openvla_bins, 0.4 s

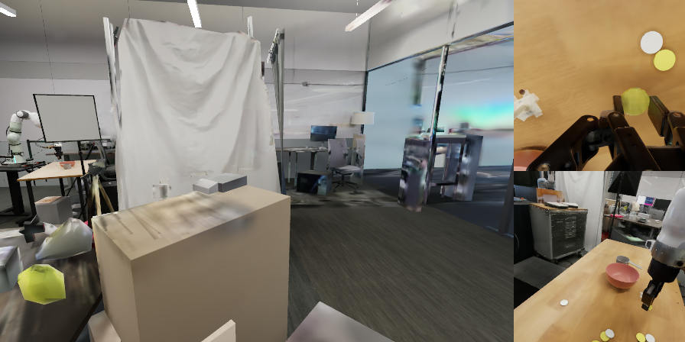R -2682 -170 3382, 0 98 21, -9 -21 97, 27. Camera 615, 0 -98 -20

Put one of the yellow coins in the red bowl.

183 129 97 127 112 125 0
